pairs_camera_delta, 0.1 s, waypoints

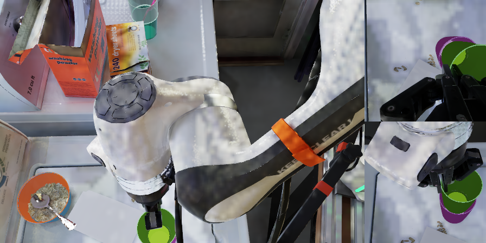R -54 166 645, 2 56 83, 16 81 -56, 4. Camera 800, 0 -48 -88

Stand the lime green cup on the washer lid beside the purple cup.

position x=-4 y=-23 z=-47 rotation rx=-0.3 ry=-0.1 rz=+0.6 grip=-3
